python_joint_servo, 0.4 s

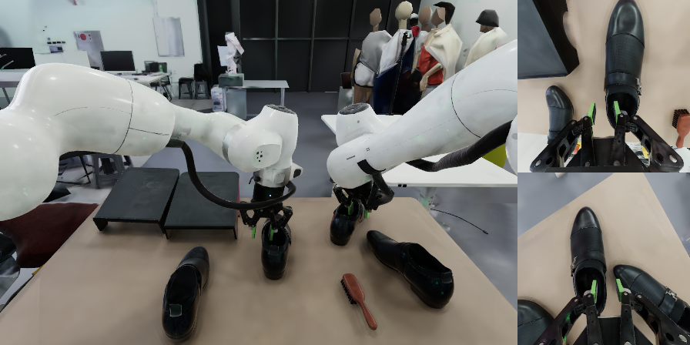R joints 30 13 -16 -113 -15 132 55, 618 -301 94, 16 -22 -96, -53 -84 11, 37. L joints -23 28 -22 -89 17 110 -49, 514 -10 93, 0 13 -99, 0 -99 -13, 37. Camera -100 -15 591, 89 2 -45, 2 -100 -1
right.servo_j([0.517, 0.228, -0.279, -1.968, -0.264, 2.296, 0.966])
right.gripper.move(0.037)
left.servo_j([-0.399, 0.481, -0.386, -1.551, 0.299, 1.912, -0.862])
left.gripper.move(0.037)

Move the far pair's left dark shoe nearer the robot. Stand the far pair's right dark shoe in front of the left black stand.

right.servo_j([0.512, 0.261, -0.279, -1.997, -0.266, 2.361, 0.979])
right.gripper.move(0.000)
left.servo_j([-0.406, 0.508, -0.373, -1.578, 0.319, 1.965, -0.876])
left.gripper.move(0.000)
